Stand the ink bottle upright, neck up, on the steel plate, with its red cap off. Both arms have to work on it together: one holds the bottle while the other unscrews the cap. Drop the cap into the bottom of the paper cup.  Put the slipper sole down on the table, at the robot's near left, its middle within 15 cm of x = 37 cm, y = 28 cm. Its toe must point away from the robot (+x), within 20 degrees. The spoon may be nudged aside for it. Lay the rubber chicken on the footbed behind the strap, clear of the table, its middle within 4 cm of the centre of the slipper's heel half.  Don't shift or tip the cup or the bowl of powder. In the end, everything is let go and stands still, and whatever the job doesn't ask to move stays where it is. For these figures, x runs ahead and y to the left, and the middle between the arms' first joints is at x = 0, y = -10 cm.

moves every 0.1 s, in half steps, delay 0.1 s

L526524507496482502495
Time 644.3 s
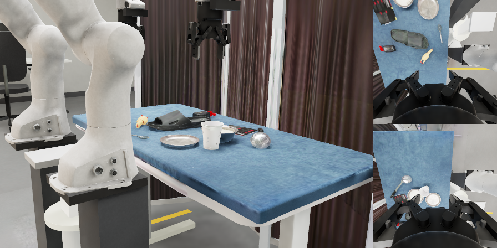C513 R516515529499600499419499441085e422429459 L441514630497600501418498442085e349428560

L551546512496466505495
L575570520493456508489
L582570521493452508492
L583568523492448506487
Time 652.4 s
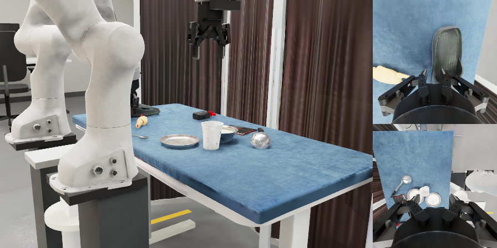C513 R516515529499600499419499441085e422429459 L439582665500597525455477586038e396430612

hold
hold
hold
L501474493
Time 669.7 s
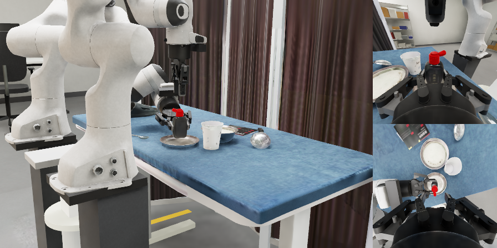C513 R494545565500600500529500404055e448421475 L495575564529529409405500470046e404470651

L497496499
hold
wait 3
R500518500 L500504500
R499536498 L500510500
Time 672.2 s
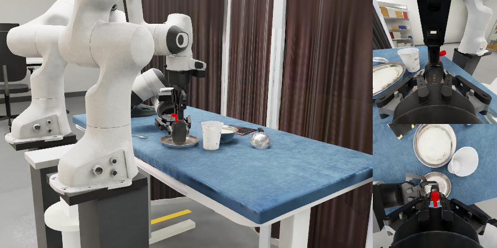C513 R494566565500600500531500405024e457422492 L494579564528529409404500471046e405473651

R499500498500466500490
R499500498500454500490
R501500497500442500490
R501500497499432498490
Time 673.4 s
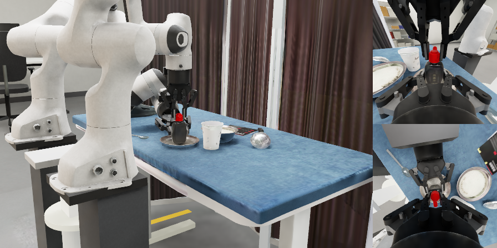C513 R494566566500600500597500524024e457422492 L494579565529530409405500470046e405473651

R501498493500422500490
R502498495500424500490
R502494495498434501490
R502492495498444501490
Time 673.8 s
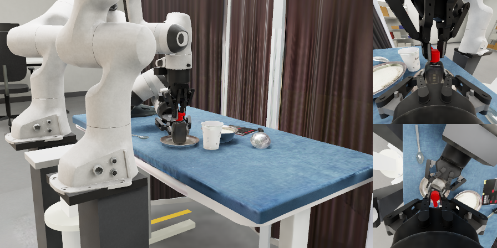C513 R493565566500600500568500573024e457422491 L494579564529529409405500470046e405473651

R502492495500462500490
R503496496500476500490
R502500495499488498490
R502500495
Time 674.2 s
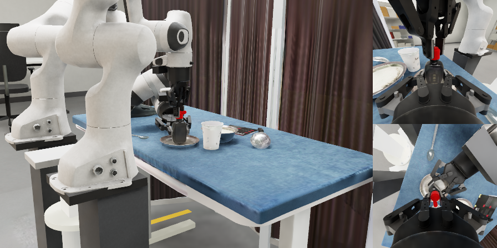C513 R494564565500600501547500588024e457421489 L494579564529529409405500470046e405473651

R503500496
R503500496
R503502496
R503502496
R503502496
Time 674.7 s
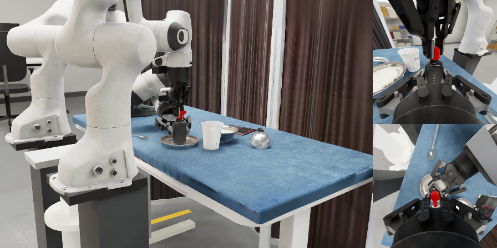C513 R493564565500600500546500589024e457421489 L494579564528529409405500470046e405473651

hold
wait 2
R502486499
R502470499
R516460492
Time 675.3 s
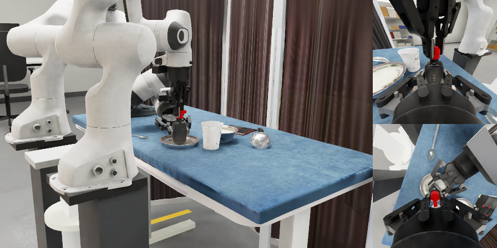C513 R494562565500600500546500589024e456421488 L494579564529529409405500470046e405473651

R528464485
R552480483 L499500494500502500523
R563490479 L502500495500502500523
R582500472 L502500499500500500523
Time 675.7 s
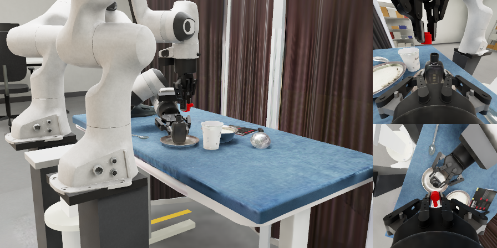C513 R501556561500600500547500588024e456421482 L494579564528529409405500470050e405473651

R587508469 L501500502500500500516
R572518479 L494496514498500501507
R554524488 L490492528
R527528500 L487486545
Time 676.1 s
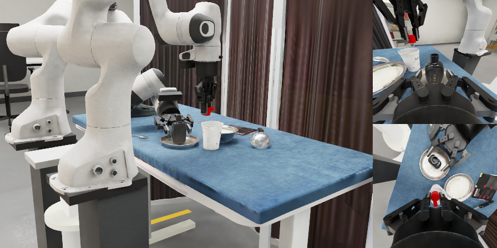C513 R517559553500600499547501589024e460421485 L494579566528529409405500470070e404472651

R514530506 L484482548
R505526509 L483476549
R501522511 L481470550
R501512511 L483464547500500500515
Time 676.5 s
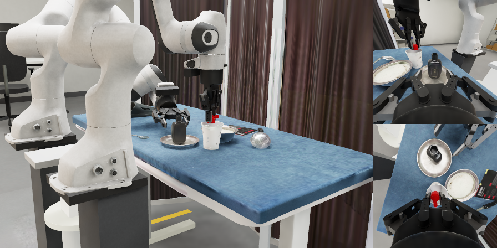C513 R520565552500600499546501589024e463422491 L491574576529529409405500470070e399466651

R498506510 L486462539500500500515
R500502509503500501514 L490470525500500500512
R500498509503500501512 L493476517
R500498509502500499512 L496490506
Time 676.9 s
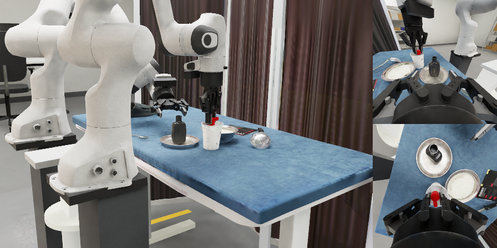C513 R520566552500600499546501589027e464423492 L488568584529529409405500470085e393459648

R500498509502500499505
R500498509
R501500506
hold
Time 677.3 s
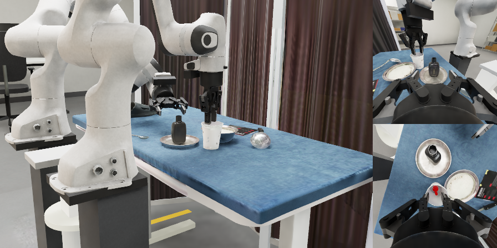C513 R520566553500600500547500589036e464423492 L488567585529529409405500470085e392458648

hold
hold
hold
hold
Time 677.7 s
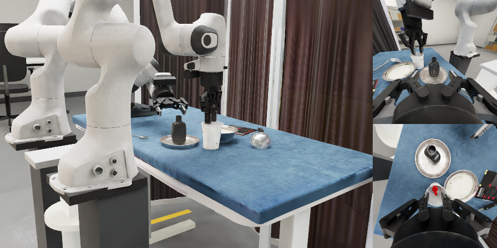C513 R520566553500600500547500589036e463423492 L488567585529529409405500470085e392459648

R500482500
R500462500
R499440498498500501519
R499432494498500501519
R500438496497500499540
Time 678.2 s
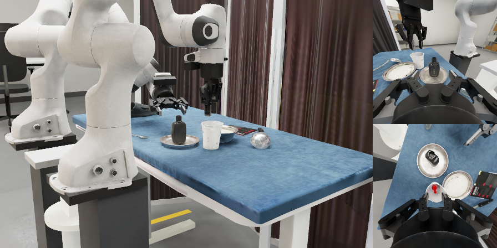C513 R520558554500600501546500589043e460422486 L488567585529529409405500470085e392459648

R500444496499500498536
R500460496499500498528
R500470496498500501518
R500488496497502499509
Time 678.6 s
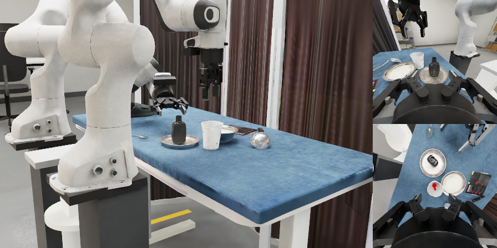C513 R520547554500600501546499589080e456421477 L488567585529529409405500470085e392459648

R502496499
R500500496
R502500495
hold
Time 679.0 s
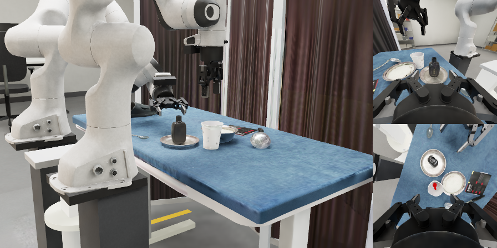C513 R520546554500600500547500588085e456421476 L488567585529529409405500470085e392459648

hold
hold
hold
hold
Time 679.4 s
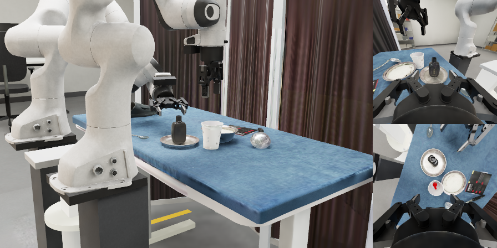C513 R520546553500600500547500588085e456421476 L488567585529529409405500470085e392459648

hold
hold
hold
hold
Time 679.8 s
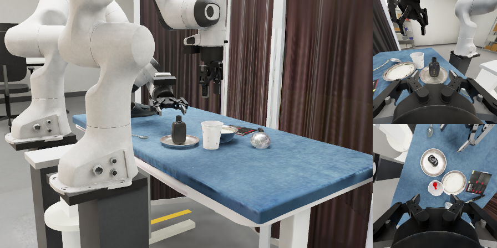C513 R520546553500600500547500588085e455421476 L488567585529529409405500470085e392459648

hold
hold
hold
hold
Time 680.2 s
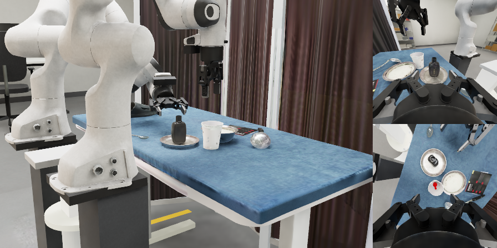C513 R520546553500600500547500588085e455421476 L488567585529529409405500470085e392459648

hold
hold
hold
hold
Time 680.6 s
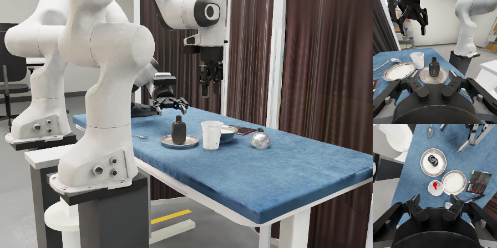C513 R520546553500600500547500588085e455421476 L488567585529529409405500470085e392459648

done
